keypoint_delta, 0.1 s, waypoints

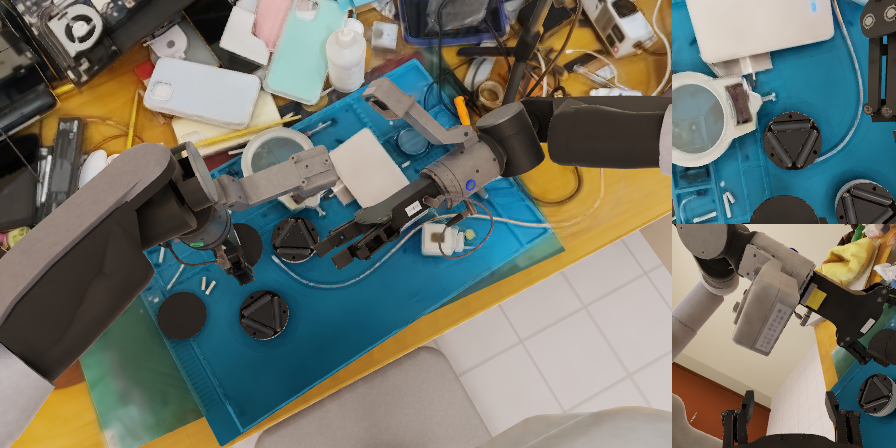R -1 638 185, -82 0 -57, -29 87 41, 69. L -132 741 222, 6 99 11, 40 8 -91, 66. Camera 810, 0 95 32, 100 0 0

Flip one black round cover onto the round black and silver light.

R500501500502495498499503502 L502493471525496529532489519
